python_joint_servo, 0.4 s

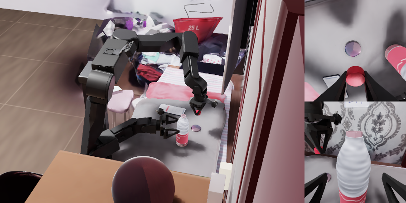R joints 8 11 46 -109 6 -37 8, 460 -42 145, 99 17 1, 17 -98 5, 94. L joints 83 -24 -104 98 105 53 -61, 551 89 150, 0 -1 -100, -32 -95 1, 28. Torso joints 60. Base. Camera 664 -1577 1478, -17 78 -61, 98 22 0
right.servo_j([0.140, 0.200, 0.807, -1.909, 0.097, -0.647, 0.146])
right.gripper.move(0.094)
left.servo_j([1.447, -0.425, -1.822, 1.702, 1.834, 0.928, -1.063])
left.gripper.move(0.028)
torso.move(0.060)
base.move(0.000, 0.000, 0.000)

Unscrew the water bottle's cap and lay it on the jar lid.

right.servo_j([0.206, 0.262, 0.816, -1.993, 0.109, -0.657, 0.141])
left.servo_j([1.357, -0.422, -1.844, 1.624, 1.804, 0.871, -0.999])
left.gripper.move(0.000)
